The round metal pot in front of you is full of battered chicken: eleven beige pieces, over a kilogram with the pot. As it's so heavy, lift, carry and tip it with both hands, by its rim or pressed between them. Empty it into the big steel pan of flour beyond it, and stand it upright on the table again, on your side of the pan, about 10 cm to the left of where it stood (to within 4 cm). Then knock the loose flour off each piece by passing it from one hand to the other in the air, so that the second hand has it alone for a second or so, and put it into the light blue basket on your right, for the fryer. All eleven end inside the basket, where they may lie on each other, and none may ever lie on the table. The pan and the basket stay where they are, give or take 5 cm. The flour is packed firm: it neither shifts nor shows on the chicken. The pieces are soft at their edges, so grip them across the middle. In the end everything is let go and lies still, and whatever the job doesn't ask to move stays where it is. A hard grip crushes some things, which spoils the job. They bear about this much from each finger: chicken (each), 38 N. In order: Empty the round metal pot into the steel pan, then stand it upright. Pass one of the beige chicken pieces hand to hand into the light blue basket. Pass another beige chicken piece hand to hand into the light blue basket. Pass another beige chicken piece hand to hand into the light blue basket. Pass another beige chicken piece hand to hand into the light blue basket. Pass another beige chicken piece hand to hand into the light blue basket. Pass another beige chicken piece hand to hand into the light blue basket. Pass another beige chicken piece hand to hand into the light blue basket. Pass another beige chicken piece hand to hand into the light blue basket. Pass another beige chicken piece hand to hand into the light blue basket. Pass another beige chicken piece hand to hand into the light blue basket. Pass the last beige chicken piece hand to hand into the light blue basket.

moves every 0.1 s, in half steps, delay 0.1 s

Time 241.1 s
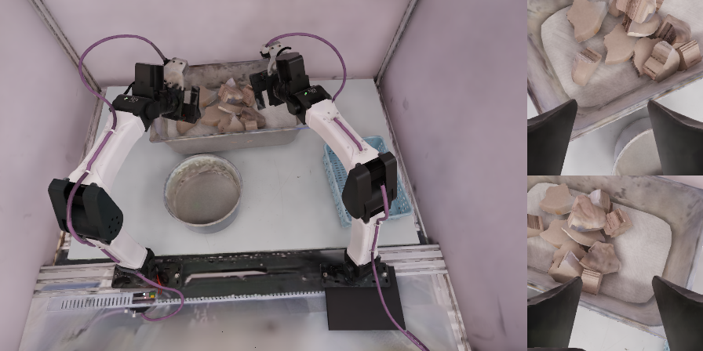C562 R507680417461552576589501545084 L446682404527564572595497468084

R502496501 L505478521512500501500
R500492500 L500490510506500502500
R500492500
R498496499
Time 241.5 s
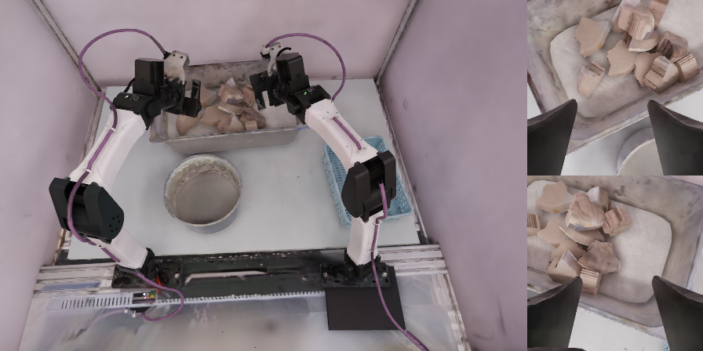C562 R507680417462552577590501544084 L446679407526560576595499468084

R500498497 L500506497
L500506497
L500504497
L501504498
L501504498
L500504497
hold
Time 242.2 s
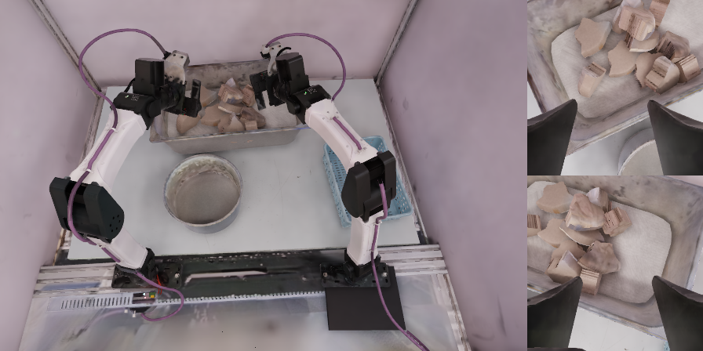C562 R507680417462552577590501544084 L446679407526560576595500468084

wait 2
L493516503494506505491
L486530509488514513491
L477550518479524522493
L475566521473532527500
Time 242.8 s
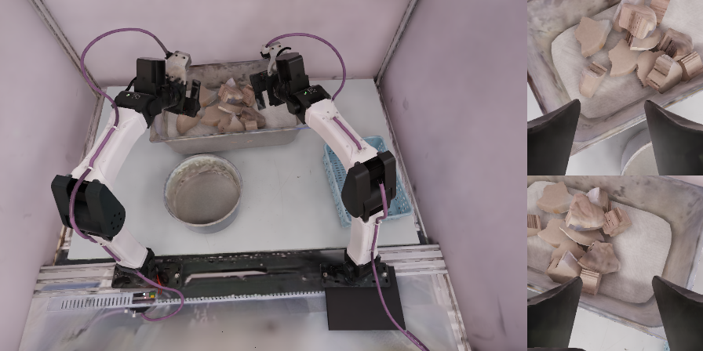C562 R507680417462552577590501544084 L447680409526562574593502464076

L464574519471536531500
L460578511469540532500
L464572506468540531500
L467562501470538528500
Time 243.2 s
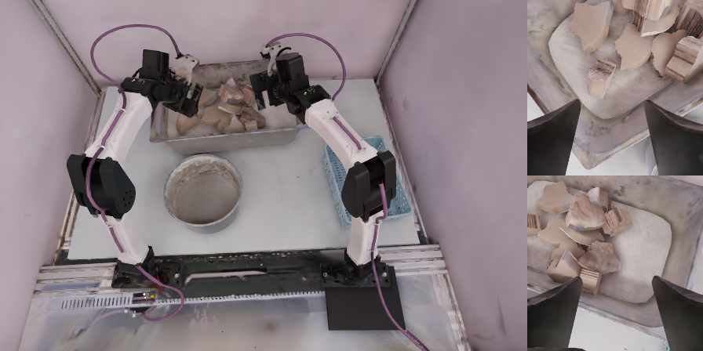C562 R507680417462552576590501544084 L442692415527576560585512448075

R502496501 L471552496474532523500
R502494501 L474546488477526518500
R500494500 L475538487479522515500
R500494500 L478530489482518512500
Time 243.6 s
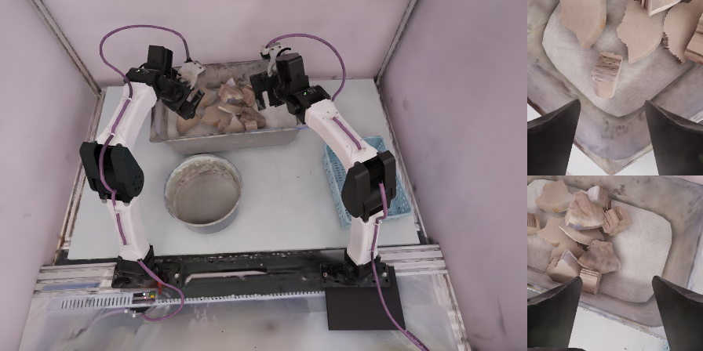C562 R507680417462552576590501544084 L440698417525583550576515437075

R500494500 L479526492484514508500
R500496500 L478526489484512508500
L479524488485510507500
L480522490485510507500
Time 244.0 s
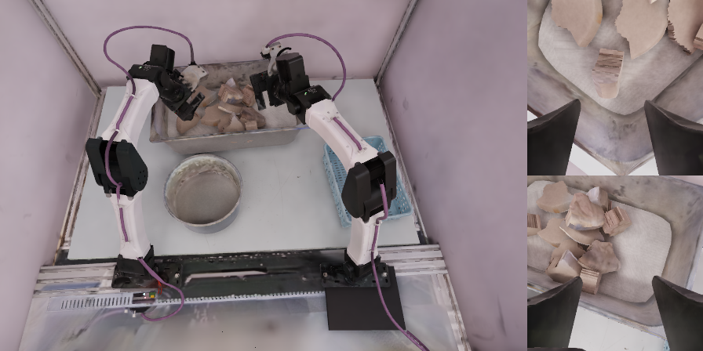C562 R507680417462552577590501544084 L439701418524586545570516430075

L480522490485508507500
L480518490488506503500
L481516486489502502500
L482510484490500500500
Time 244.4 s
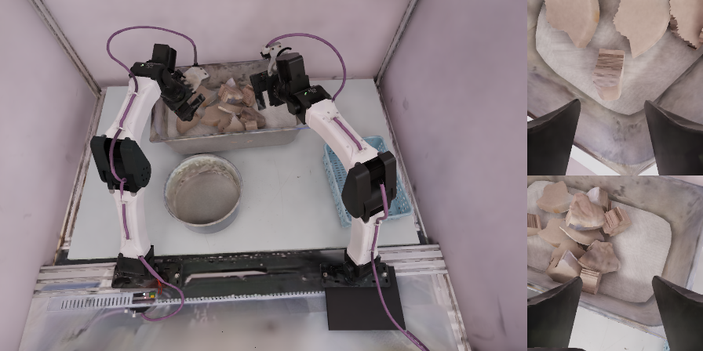C562 R507680417462552577590501544084 L438703419523588541566517426075

L483506486491498499500
L485506487491498499500
L487506488493498500500
L488506489493498500500
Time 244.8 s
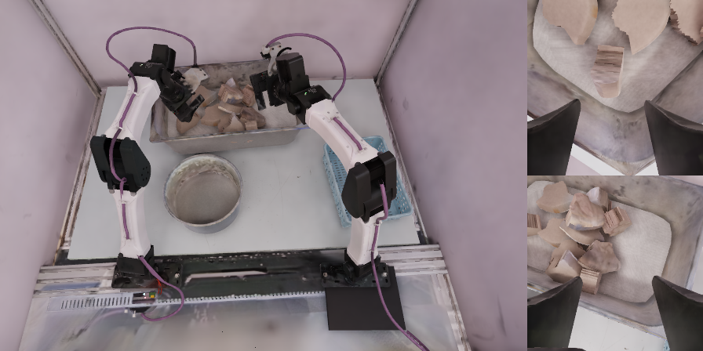C562 R507680417462552577590501544084 L437703418523589540566516426075

L493506493
L499504494
L504502498
L503500500
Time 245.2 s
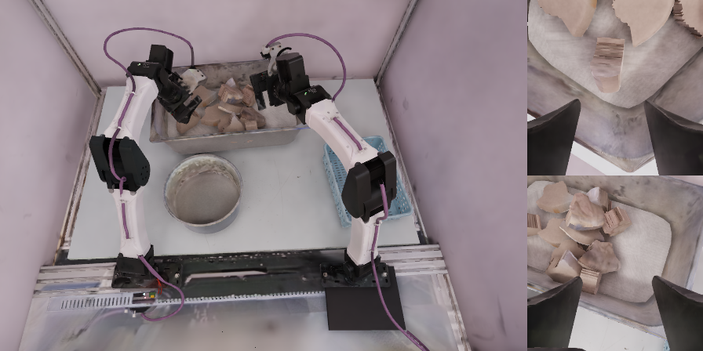C562 R507680417462552577590501544084 L436704417522590537566514427075

L504498501
L504498501
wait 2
R516500494 L506512512
R532498486 L509526521
R554496477 L514546532
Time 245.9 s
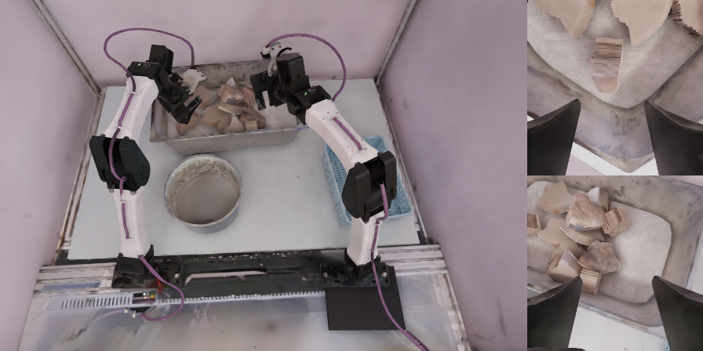C562 R508680417462552577590501544084 L436705417523590537566513426075

R568488475 L518558540
R569482473 L521562542
R563484474504494501500 L524558545507500497500
R541492480503492500500 L522548541508500499500
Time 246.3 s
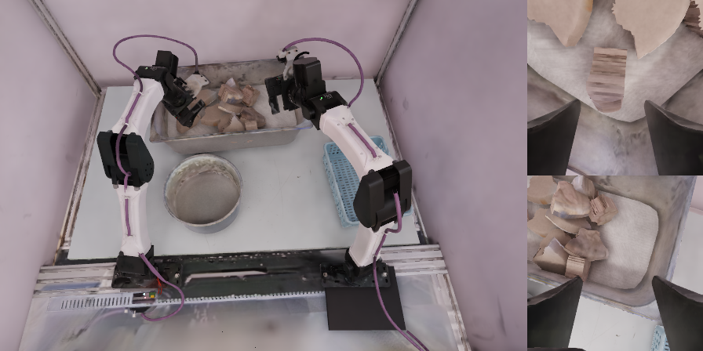C562 R519679413464552578591501541084 L436714421522591534566512426075

R524500488501492498500 L523542536508500499500
R506504495500492497500 L521530525
R498510496498494499500 L519522514
R497508498498494499500 L517514507
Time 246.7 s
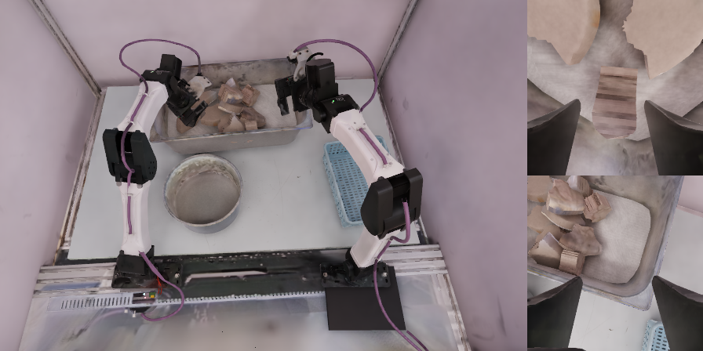C562 R524677411463551578591501542084 L438720425523590537566513426075

R498508499 L515510503
R498506499 L514510501500498500491
R498504499 L513510499500498500491
R500504500 L511510498498498499482
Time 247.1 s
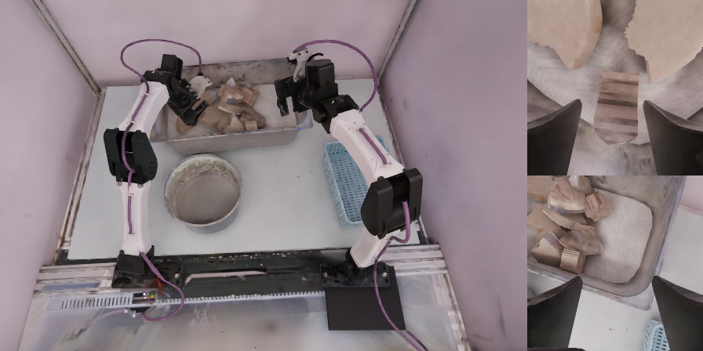C562 R523678410462551577590501543084 L438720426523590538566514426070

R500504500 L507510497498498499482
R500504500 L500504500500498500482
R500504500 L497504500500498500482
R500504500 L497500500500498500482
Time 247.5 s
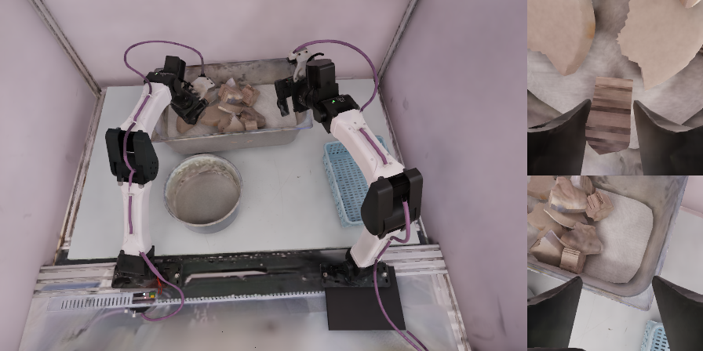C562 R523678410461551577590501544084 L440721426524590537566513426046

R500504500 L497498500500500500482
R500504500 L497496500500500500482
R500504500 L497496500500500500482
R500504500 L497498500499500502491
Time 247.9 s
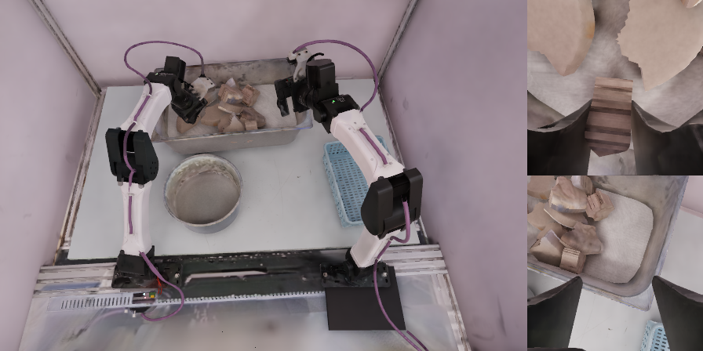C562 R523678410461551577590501544084 L440721426524590537567513427038

R500504500 L497496500500500500491
R500504500495500504500 L498482499500500500491
R500504500493502507500 L495468496
R500504500486502517500 L496440492
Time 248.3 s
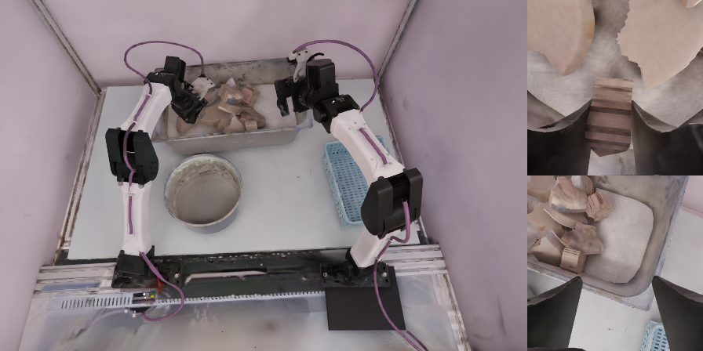C562 R523678410461551577589501545084 L440721425523590537567513426037

R498504499480502525500 L495414489
R497504498480502525500 L497426488
R493502500477502528500 L505438472492498494490
R488502499474500533500 L513458455482494487490
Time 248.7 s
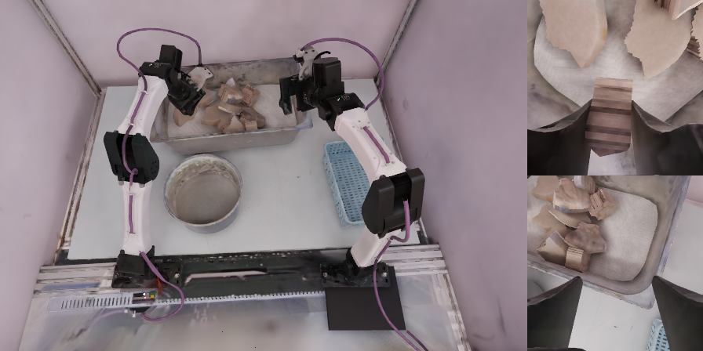C562 R525678410458552575590511543084 L440710426524588540567515427037

R487502501470500538500 L529472442472488475490
R488504499469502539500 L544480436467486464490
R488504496468502541500 L555486431463482456490
R485504494467500543500 L560490430461482452490
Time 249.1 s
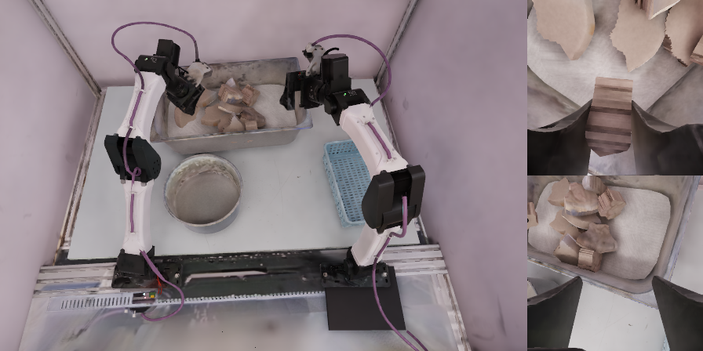C562 R525678411451552570587529540084 L443705421530589534571502430037

R485500494467500543500 L563484440462480450490
R485498497467500543500 L567480445463480449490
R485498497467500543500 L569476451463480449490
R484496496467498543500 L572472455463480449490
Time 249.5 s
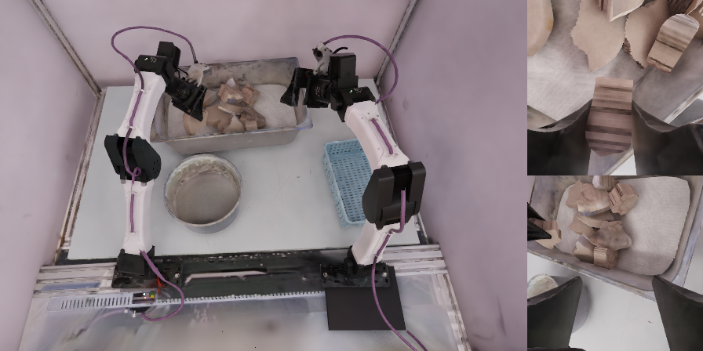C562 R526679410442551564581549534084 L451704414545586523576477439037

R485496494467498543500 L572472461461480448490
R485494497467498543500 L576470466461480448490
R485492497468498544500 L580470474460480446490
R486492499470498542500 L583468481460480446490
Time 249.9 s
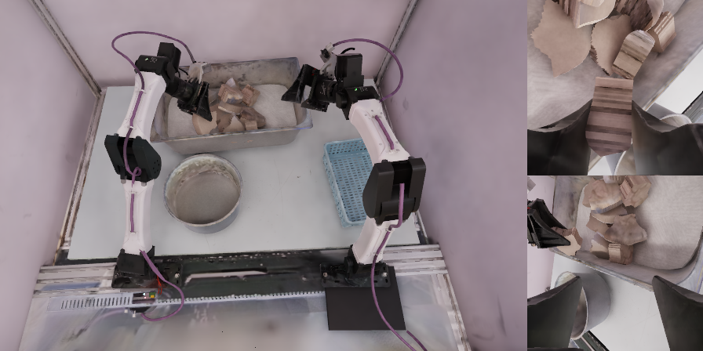C562 R525679410434548557570567525084 L459701411559579518575454453037

R487490501471500543500 L587464486459482444490
R486492502471500543500 L591456487458482442490
R487496501471498543500 L596446493459484441490
R487504501468498544500 L602440499460484442490
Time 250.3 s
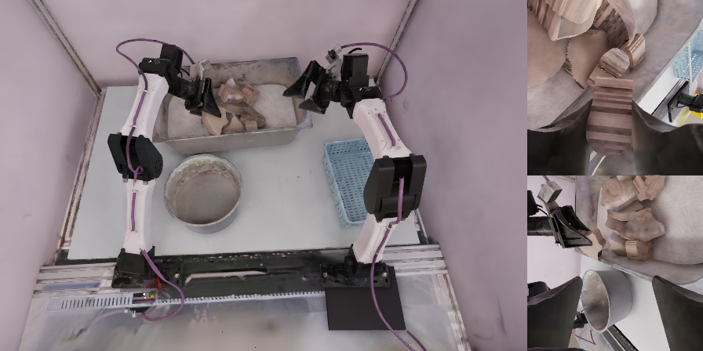C562 R525677410426541553555582514084 L468699412573567515568431473037

R488510499467498543500 L605438512462486440490
R490510500467498543500 L604434520463484441490
R490506500467498543500 L600432532468484442490
R492504501468498544500 L594430538470484442490
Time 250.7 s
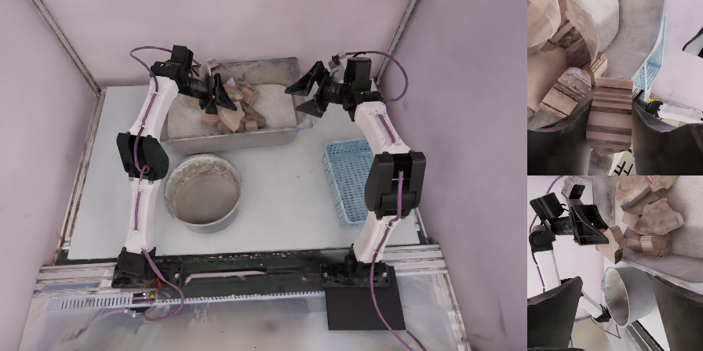C562 R525677409420534549541591503084 L480696414584553512554417492037

R493502500468498544500 L591436534470484442490
R494504501468498544500 L588440529471484445490
R494502501471498541500 L581424524477486446490
R495500504473498537500 L572388523492488450490
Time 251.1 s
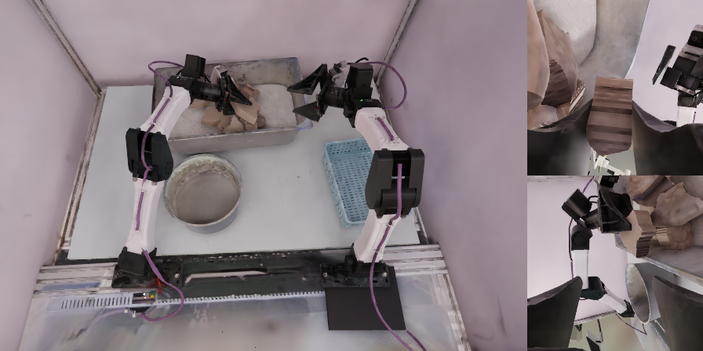C562 R525678409415525546523597490084 L492701420591539513537409519037

R495498504477498532500 L560366519504490454490
R495500504480496528500 L548372512508494459490
R498502503484496523500 L539388504507496466490
R498506503484498518500 L530400499508498471490
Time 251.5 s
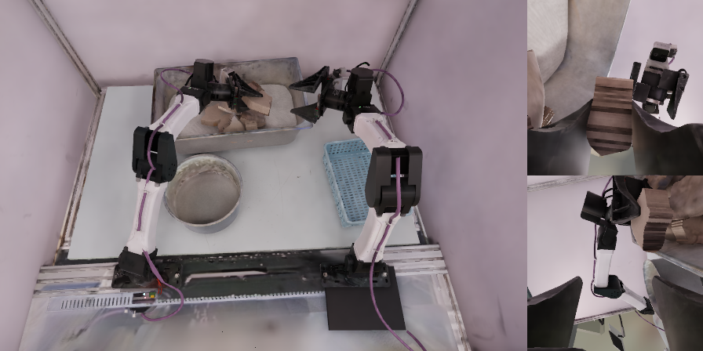C562 R524676409412516545508598481084 L502695425595524520517406530037

R499510502486498517500 L525412496509500477490
R499512502485498514500 L522424496510500480490
R500512503486498512500 L520434497507500483490
R499514504486498512500 L518444498506498485490
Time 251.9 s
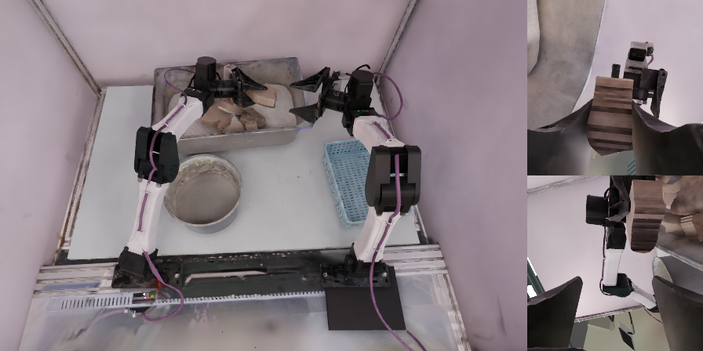C562 R524676409411512544503598478084 L505690426596517521510406532037

R499516504487498511500 L518452498505498486490
R499518504489498509500 L514460498508498489490
R499518504491498506500 L510468500509498491490
R499518504492498504500 L506476499509498494490
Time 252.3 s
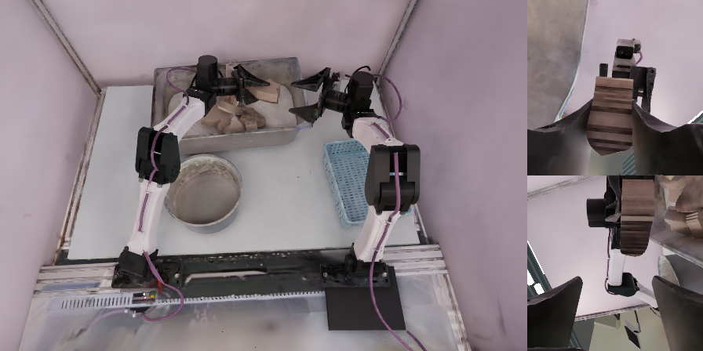C562 R524675409411510544499597476084 L507687426597513522505406533037

R500518503490500503500 L503480500508498496490
R500520503490500503500 L504482498507498497490
R500520503492500501500 L504484498507500497490
R500514503 L502484497507500497490
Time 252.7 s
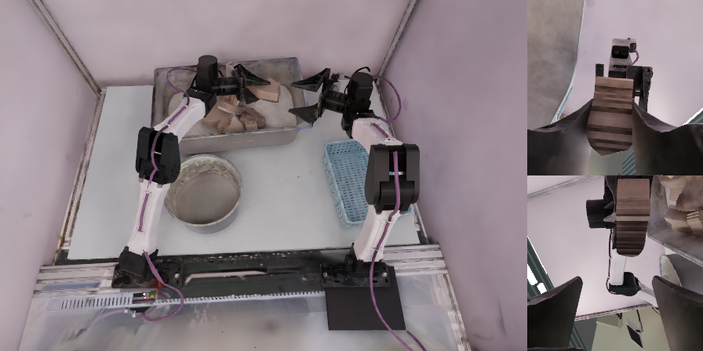C562 R524676409410510543498597474084 L507686427597512522504406532037

R500506503 L502482497507500497490
L502484497
L500486497
L500486497
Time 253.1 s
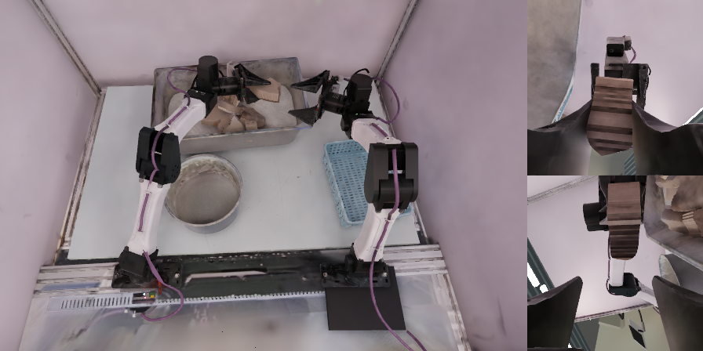C562 R524678410410510543497596472084 L508686427597510522503405531037

L498488499
L498488499
L498488499
L498488499
L498488499
L498490499
L498490499
L498490499
L498494499
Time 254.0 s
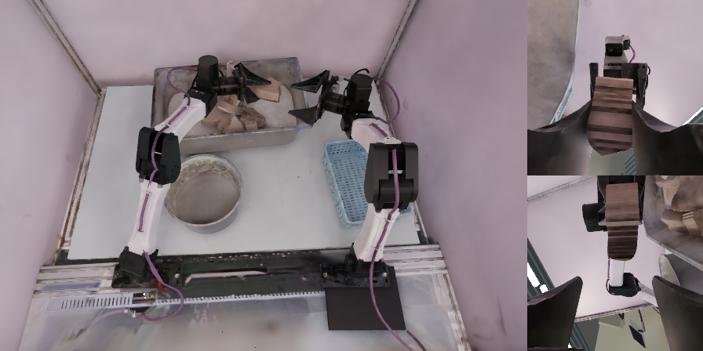C562 R524678410410510543497596472084 L508685426597510523503405530037

hold
hold
L500504500
L500504500
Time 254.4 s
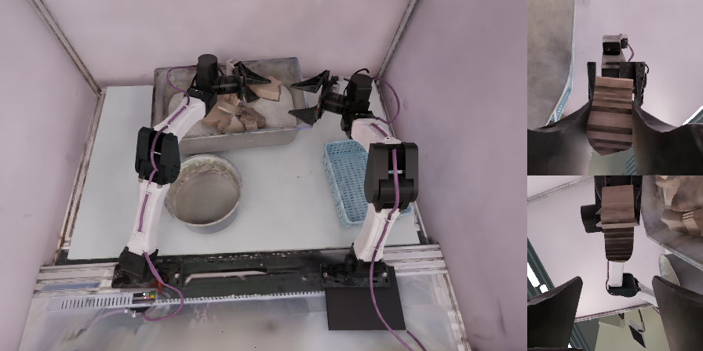C562 R524678409410510543497596472084 L508684426597510523503404529037

L500504500
L500504500
L500504500
L500504500
L500504500
L500504500
R491500506 L500504500
R485504511
R469508519
R460516528
R441520534
